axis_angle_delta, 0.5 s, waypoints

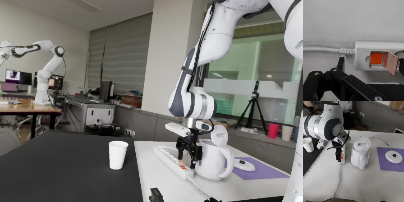R 472 -11 65, -1 1 -100, 99 16 -1, 88. Camera -154 377 364, 96 -29 -5, -28 -95 12

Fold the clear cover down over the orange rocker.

position: -2.4 -0.9 -1.6; rotation: -0.84 -0.42 -0.35 0.9; gripper: 8.8
